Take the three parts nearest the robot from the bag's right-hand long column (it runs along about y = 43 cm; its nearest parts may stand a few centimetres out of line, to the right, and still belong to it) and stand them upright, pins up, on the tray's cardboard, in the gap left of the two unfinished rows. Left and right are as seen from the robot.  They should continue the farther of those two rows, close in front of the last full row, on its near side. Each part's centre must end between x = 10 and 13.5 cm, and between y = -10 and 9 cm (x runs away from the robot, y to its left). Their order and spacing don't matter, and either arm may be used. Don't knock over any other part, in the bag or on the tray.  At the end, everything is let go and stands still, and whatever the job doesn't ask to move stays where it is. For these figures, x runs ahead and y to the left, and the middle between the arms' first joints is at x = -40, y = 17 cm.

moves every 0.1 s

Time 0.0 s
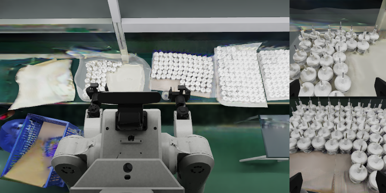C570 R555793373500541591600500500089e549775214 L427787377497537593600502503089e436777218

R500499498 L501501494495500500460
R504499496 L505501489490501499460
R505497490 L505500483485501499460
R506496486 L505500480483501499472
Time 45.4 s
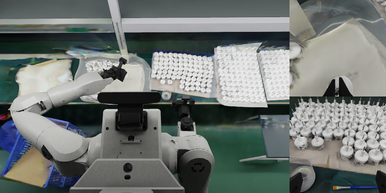C570 R559787355501541591600500499089e550765197 L467789403535576556584501446004e358727314

hold
L499509493
L499502498
L499498502
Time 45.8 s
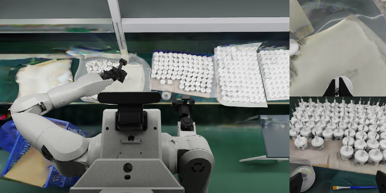C570 R559787355501541591600500499089e550765197 L467792400534577554584501445004e358728314

L499498502
hold
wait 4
L511499499
L523498497500502500496
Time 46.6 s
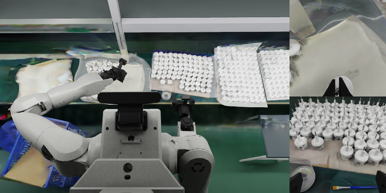C570 R559787355501541591600500499089e550765197 L467792401533577554584501446004e359728314

L534497496500503499496
L542495495500504499496
L543497494500504499496
L543497494500504499496
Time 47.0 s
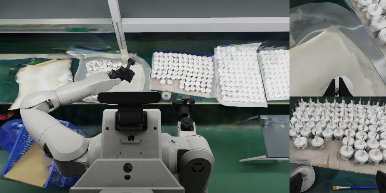C570 R559787355501541591600500499089e550765197 L481790399537577553582500442004e367733320

L541498494500504499496
L540498494500504500496
L540499493500503500496
L541500492500503499496
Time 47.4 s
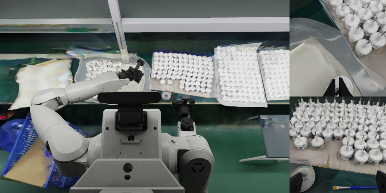C570 R559787355501541591600500499089e550765197 L496789397539576551579500439004e376737326

L541500491500504499496
L540501491500504500496
L539504492500504500496
L540505492500504499496
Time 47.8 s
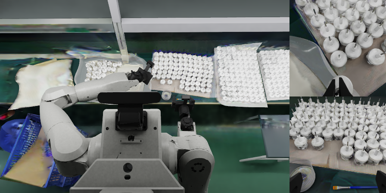C570 R559787355501541591600500499089e550765197 L510790395542576549577500436004e386741331

L534511494
L526515496
L519516497500502500496
L511516497
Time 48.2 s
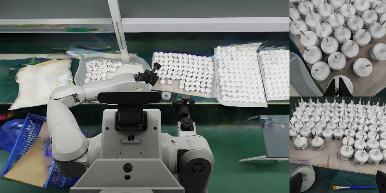C570 R559787355501541591600500499089e550765197 L520795394543576549575500434004e394744333

L506515498
L503513499
L503511498
L503508497
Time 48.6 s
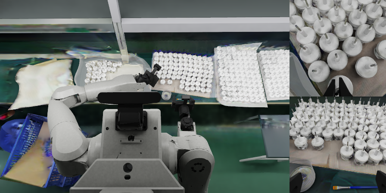C570 R559787355501541591600500499089e550765197 L519799395542577549575501434004e394745333

L504508497
L503508498
L503509498
L503508498
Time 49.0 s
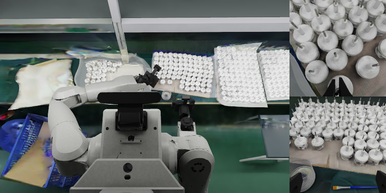C570 R559787355501541591600500499089e550765197 L520802395542577549575501434004e395746333

L503505498
L503502498
L503501498
L502501498
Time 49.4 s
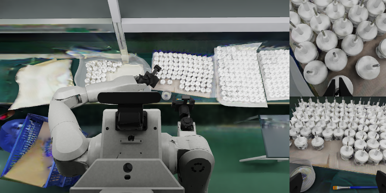C570 R559787355501541591600500499089e550765197 L520803395542576549575501434004e395746332

L502501498
hold
hold
hold
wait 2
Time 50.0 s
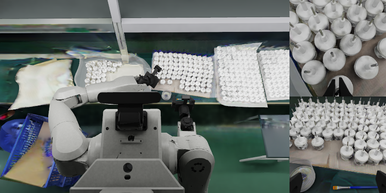C570 R559787355501541591600500499089e550765197 L520803394543576549575501434004e396747332

L500500500500500500532
L500500500500500500532
L500500500500500500524
L500500500500500500506
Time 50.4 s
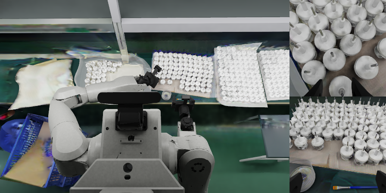C570 R559787355501541591600500499089e550765197 L520803394543576549575501434035e395747332

hold
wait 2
L497488497
L495476495
L491460489500500500520
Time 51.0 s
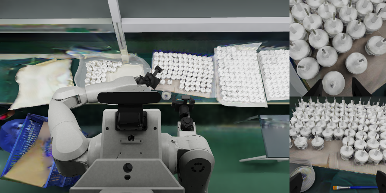C570 R559787355501541591600500499089e550765197 L521798390544577547574499433039e394746332

L484449489501499501520
L487466494501500501511
L495487500
L496501503
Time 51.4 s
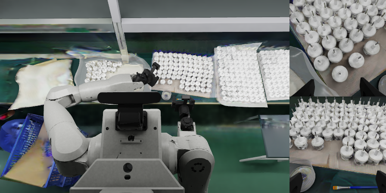C570 R559787355501541591600500499089e550765197 L517786390543576549575501434054e390743332

L498502500
L499501499
L499501500
hold
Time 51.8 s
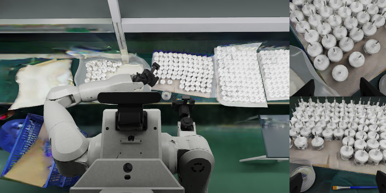C570 R559787355501541591600500499089e550765197 L517786390543576549575501434054e390743332

hold
hold
hold
hold
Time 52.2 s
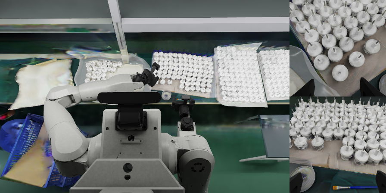C570 R559787355501541591600500499089e550765197 L517786390543576549575501434054e390743332

hold
hold
hold
hold
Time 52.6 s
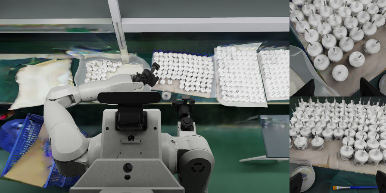C570 R559787355501541591600500499089e550765197 L517786390542576549575501434054e390743332

hold
hold
hold
hold
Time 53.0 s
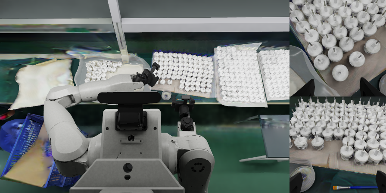C570 R559787355501541591600500499089e550765197 L517786390542576549575501434054e390743332

done
